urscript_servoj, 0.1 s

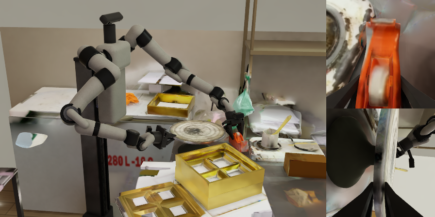R joints 26 58 -9 -127 -66 -27 6, 357 -78 115, 55 80 -23, 14 18 97, 14. L joints -40 11 -31 -43 2 17 -41, 627 139 68, 41 -45 -79, -79 -60 -7, 48. Camera 904 -1637 865, -34 88 -34, 93 36 0
servoj([0.4462, 1.0142, -0.1586, -2.2121, -1.1593, -0.4738, 0.1032]) # right
rq_move(215) # right
servoj([-0.7053, 0.2003, -0.5496, -0.7526, 0.0381, 0.3040, -0.7130]) # left
rq_move(120) # left

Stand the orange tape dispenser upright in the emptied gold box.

rq_move(255) # right
servoj([-0.7168, 0.3639, -0.7009, -0.9541, 0.2438, 0.3792, -0.6503]) # left
rq_move(232) # left
